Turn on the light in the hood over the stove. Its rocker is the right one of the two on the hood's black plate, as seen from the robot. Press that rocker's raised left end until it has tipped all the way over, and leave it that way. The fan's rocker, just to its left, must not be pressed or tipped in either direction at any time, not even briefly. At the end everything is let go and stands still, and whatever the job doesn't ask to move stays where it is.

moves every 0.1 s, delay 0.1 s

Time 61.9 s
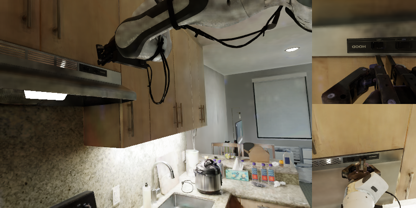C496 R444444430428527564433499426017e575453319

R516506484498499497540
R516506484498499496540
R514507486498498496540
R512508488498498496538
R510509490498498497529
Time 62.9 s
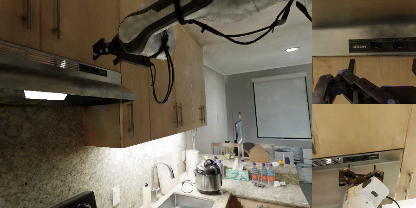C496 R448445427428528564433499425088e578452315

R503502496
R501501499
hold
R498500502
R498500502
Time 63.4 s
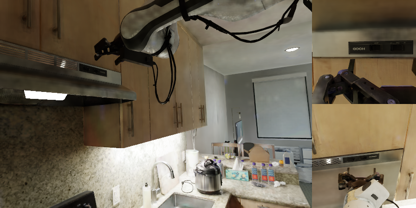C496 R449446425428530563434500425088e580452313

R498499502
R498499502
R498499502
R498499501
R497499501
R498499501
R498499502
R498499502
R498499502
R498498501
R499497501
R499497501
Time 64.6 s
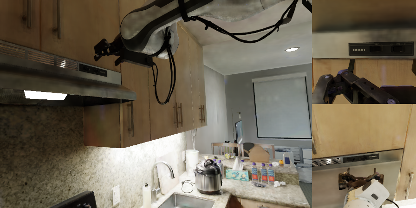C496 R449446425428530563434500425088e579452314

hold
hold
hold
hold
hold
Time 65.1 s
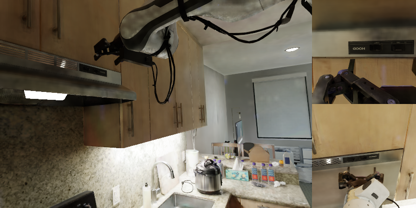C496 R449445425428529563434500425088e579452314

hold
hold
hold
hold
hold
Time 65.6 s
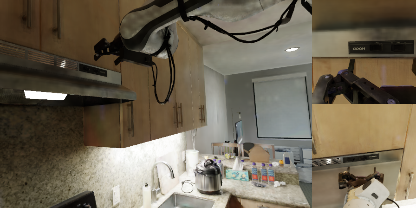C496 R449445425428529563434500425088e579452314

hold
hold
hold
hold
hold
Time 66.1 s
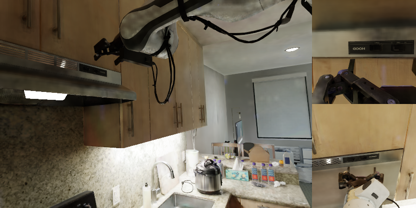C496 R449445425428529563434500425088e579452314

done
